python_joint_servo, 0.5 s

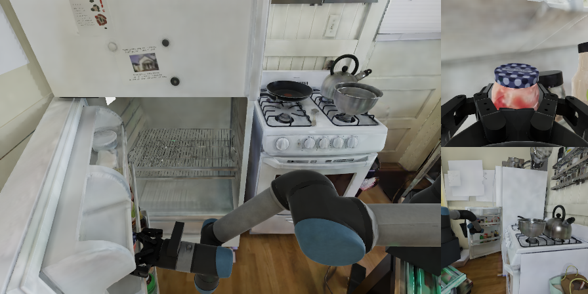R joints -149 4 44 -237 -92 11, 718 581 -26, 86 49 15, 51 -84 -18, 62. Camera 316 696 553, 45 -67 -59, -83 -56 0
arm.servo_j([-2.599, 0.076, 0.768, -4.131, -1.597, 0.186])
arm.gripper.move(0.062)

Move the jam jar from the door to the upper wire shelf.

arm.servo_j([-2.618, 0.278, 0.429, -4.448, -1.603, 0.393])
arm.gripper.move(0.022)
